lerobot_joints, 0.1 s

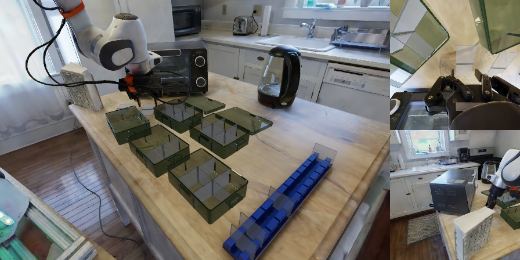R joints -24 22 24 -136 8 169 -44, 565 24 19, 24 17 -96, -56 83 1, 66. Camera 9 -560 384, 71 45 -54, 52 -85 -4
{"j1.pos": -23.7, "j2.pos": 22.4, "j3.pos": 23.6, "j4.pos": -135.8, "j5.pos": 8.2, "j6.pos": 169.2, "j7.pos": -43.7, "grip.pos": 75}

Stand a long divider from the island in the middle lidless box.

{"j1.pos": -22.3, "j2.pos": 23.6, "j3.pos": 22.2, "j4.pos": -135.6, "j5.pos": 7.0, "j6.pos": 170.6, "j7.pos": -43.4, "grip.pos": 75}
